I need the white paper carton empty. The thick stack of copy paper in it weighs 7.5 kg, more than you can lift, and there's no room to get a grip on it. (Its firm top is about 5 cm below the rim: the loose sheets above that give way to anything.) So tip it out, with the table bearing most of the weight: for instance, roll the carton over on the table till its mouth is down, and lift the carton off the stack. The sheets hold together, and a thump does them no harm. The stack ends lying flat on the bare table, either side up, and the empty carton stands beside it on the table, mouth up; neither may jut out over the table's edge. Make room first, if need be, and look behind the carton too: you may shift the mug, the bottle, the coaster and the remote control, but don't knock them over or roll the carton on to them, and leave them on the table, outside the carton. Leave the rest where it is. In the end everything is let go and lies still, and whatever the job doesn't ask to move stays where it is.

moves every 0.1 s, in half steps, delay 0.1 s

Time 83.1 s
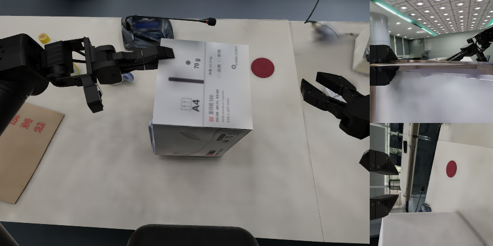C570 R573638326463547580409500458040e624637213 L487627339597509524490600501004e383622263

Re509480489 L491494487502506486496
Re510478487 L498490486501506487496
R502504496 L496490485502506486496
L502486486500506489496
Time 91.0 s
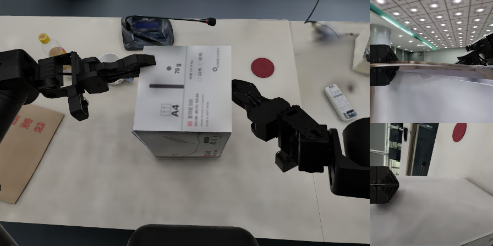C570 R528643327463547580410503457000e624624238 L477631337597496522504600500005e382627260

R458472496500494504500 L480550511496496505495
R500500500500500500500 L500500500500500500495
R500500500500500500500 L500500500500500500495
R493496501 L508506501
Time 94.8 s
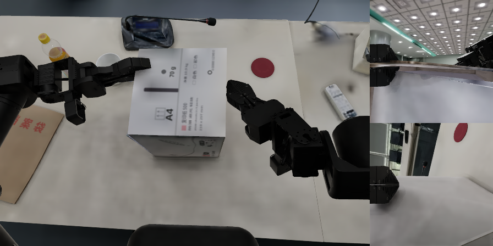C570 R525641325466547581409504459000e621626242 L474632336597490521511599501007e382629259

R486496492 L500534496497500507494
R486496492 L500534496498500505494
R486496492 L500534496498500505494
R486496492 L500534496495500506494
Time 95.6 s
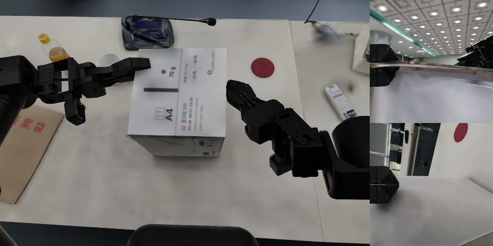C570 R525641325466547581409504459000e621626242 L474632336597490522510599501007e382629259

R486496492 L500534496496502505494
R488496492 L500534496498500505494
R488496492 L500534496497500507494
R488496492 L500534496497500507494
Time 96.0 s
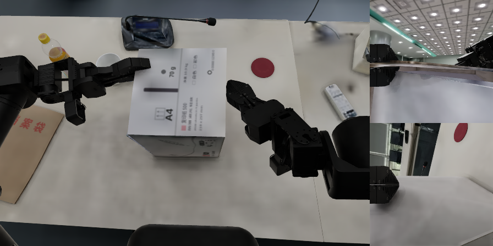C570 R525641325466547581409504459000e621626242 L474632336597489521511599501007e382629259

R488496492 L500534496497500507494
R488496492 L500534496497500507494
R488496492 L500534496497500507494
R488496492 L500534496497502507494
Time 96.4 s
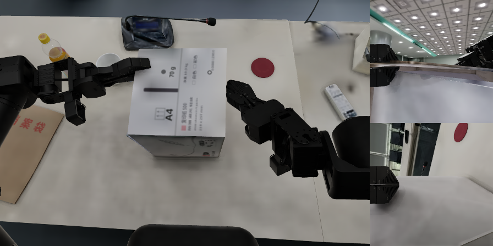C570 R525641325466547581409504459000e621626242 L474632336597489522511599501007e382629259

R485492493 L500540500495500506494
R484490493500498504500 L499544502494498508494
R477488492499496506500 L497550503494498508494
R474486490501496507500 L495554502494498508494
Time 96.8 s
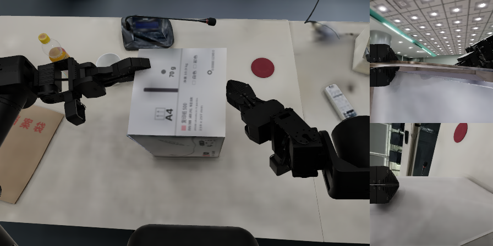C570 R525641325466548581409505459000e621627243 L474632336597489521511599501007e382629259

R474486490499496506500 L493552501494498508494
R474486490500496504500 L495552502495498511494
R471484491500496504500 L490552502496498509494
R467482491500496504500 L486552502497498507494
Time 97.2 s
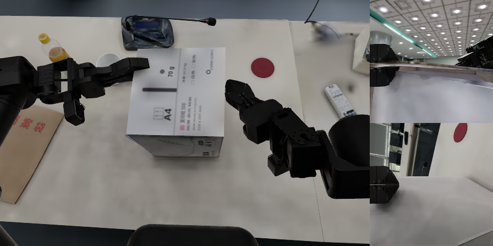C570 R524640325467548582408504461000e619627245 L473632336597488522512599501007e382629259

R462480492 L481552503496498505494
R461480493499496502500 L479552504496498505494
R457480494 L475550502495498502494
R452478494498496499500 L472548503495498502494
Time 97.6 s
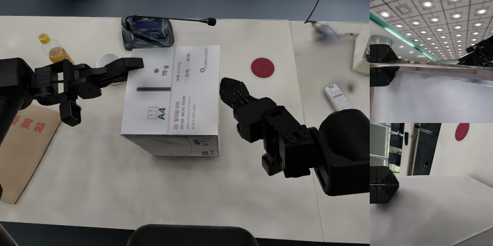C570 R520638325468548582408505461000e615629250 L469631336596484522516599501006e382630259

R452478494 L472542503496498498494
R450478495499494497500 L472534503497500497494
R452480494 L475526502497500497495
R455484493 L479522502499500497495
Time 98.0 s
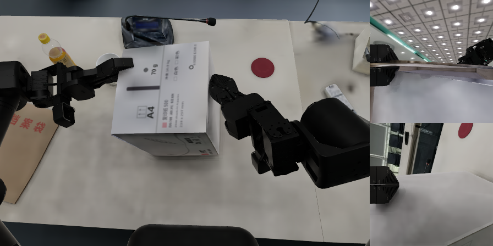C570 R514634326470550581408507462000e609629259 L462632337595477522523597502006e383631260

R462488492500494500500 L488518501499500497495
R467490491 L491516500497500497495
R468492492e489480519 L494514499498502495495
R469494490497494501500e492476518 L496512500
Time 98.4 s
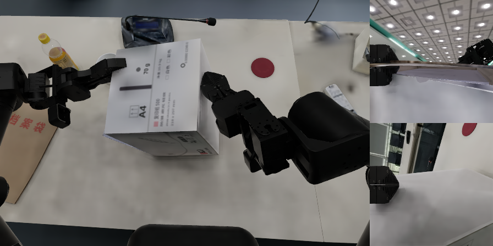C570 R509632326470550582408508461000e604627264 L458632337594474522527596502005e384631260

R478496490 L501510498499502497495e502494505
R475496491 L501510498e498492504
R473496492498496499500 L498512499499500497495
R475496491e494482513 L500510500
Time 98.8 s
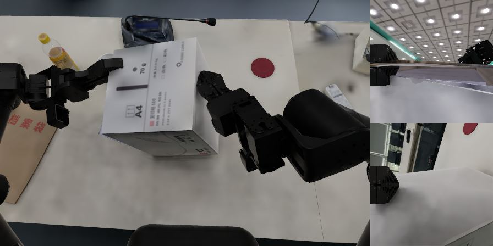C570 R507631326471550581408509461000e603624266 L456632337593471522529596502005e385631261

R478498490e502480505 L503510499
R482500492499494502500 L505510498
R483500490499494502500 L507510499
R484500491 L508508497
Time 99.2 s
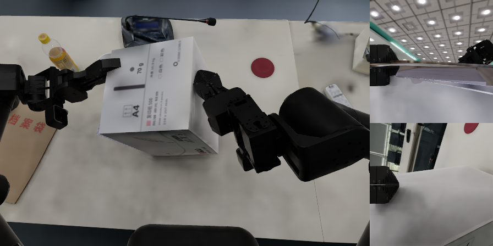C570 R506630327471551581409510461000e603622268 L455633337593470523530595502005e385631261

R487502490 L510508498
R487502490 L510508498
R487502490 L510508498
R487502490 L510508498
R487502490 L510508498
R487502490 L510508498
R487502490 L510508498
R487502490 L510508498
R487502490 L510508498
R487502490 L510508498
R487502490 L510508498
R487502490 L510508498500502500528
R486502492 L510508498500502500528
R486502492 L508506497498502499522
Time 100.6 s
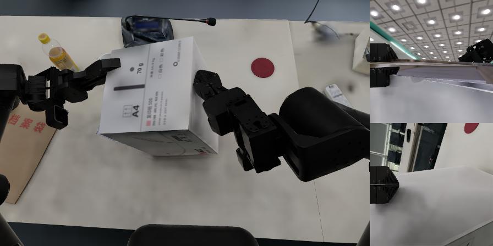C570 R506630327470551581409510461000e603622268 L455633337592470523531595502015e385631261

R487502490 L510512498499502502509
R487502490 L511516496
R486500492 L511516496
R484500491 L511516496
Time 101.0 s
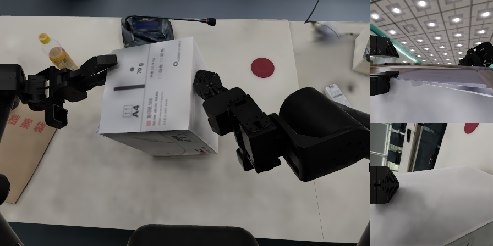C570 R506630327470551581409510461000e603622268 L455632338592468523532595503028e385631261

R485502489 L511518496
R486502492 L511518496
R486502492 L511516496
R484502491 L504518495501502507500
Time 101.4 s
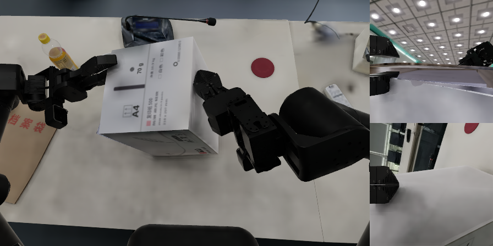C570 R506630327470551581409510461000e603622268 L455632338592468523532595503028e385631261

R484502491 L497518497504502511500
R486502492 L478520499511500518500
R486502492 L462516501518498523500
R487502490e504486502 L452498500524496524500
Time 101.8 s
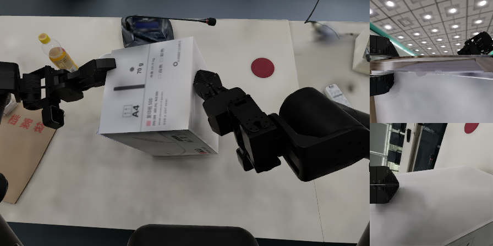C570 R506630327470551581409510460000e603621268 L452636337595477522522597508029e384629261

R487502490e506482501 L444486497529494524500e467458476
R489502491 L447478491530496522500e462456467
R487502490 L450482484526498525500
R484500491 L453478483526498525500
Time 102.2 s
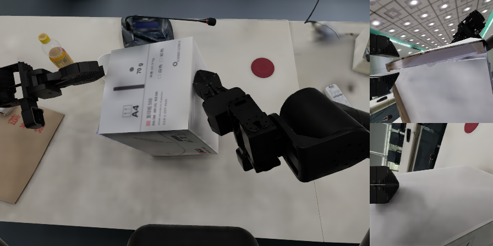C570 R506630327470551581409509460000e604619268 L439637337597493523501596527031e377622256

R482500492 L450476484529498524500
R475496493498494499500 L452474485530498522500
R468494494499494497500e482478520 L453476483529498524500
R460492495497492497500e475472526 L452478480529498524500
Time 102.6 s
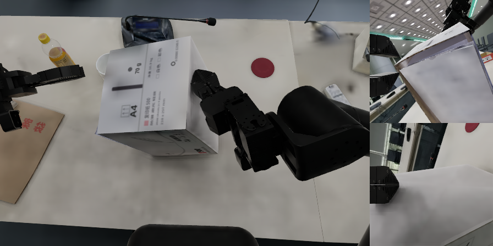C570 R504630327470551581409510460000e602618269 L427636335596508527481588544031e371616247

R456490495498492495500 L454476481529498524500
R446488498498490495500 L454480481528498526500
R440488497496488494500 L455478482529498524500
R439490499496488494500e456458530 L453480483527498523500
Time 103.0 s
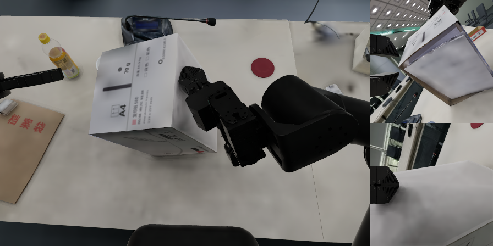C570 R496627327469553579411513456000e596613275 L416634332592521533462572559031e366611236

R439490499497488492500e457454527 L453488483526498525500
R441492500497488492500 L448500483526498525500
R440494501497488492500 L444512483526498525500
R465498500497492497500 L471512487513500515500
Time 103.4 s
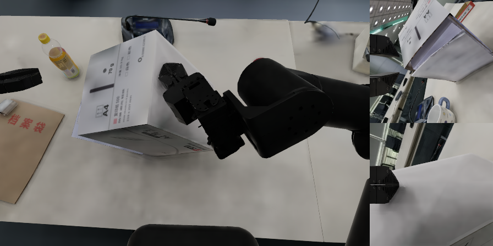C570 R485625328466556575416517449000e587606280 L403633330585531542448550569031e364607224

R474496504500496496500 L474518488512500512500
R470494508498496495500e472466509 L460526491519500517500
R467494505498496495500e472464509 L455530488514498517500
R472492509501498494500 L463530490513500515500
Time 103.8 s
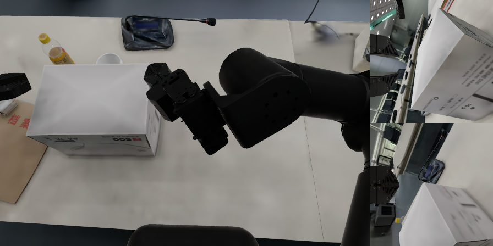C570 R477625328464559572419518445000e580602283 L393638328580536549440534573031e363604216

R466496507501498494500 L455534493517500516500
R469498506 L456534491515498516500
R469498506500498496500 L460530491513498515500e502482481
R470498508501500494500e467472505 L464526492513500515500e502484486
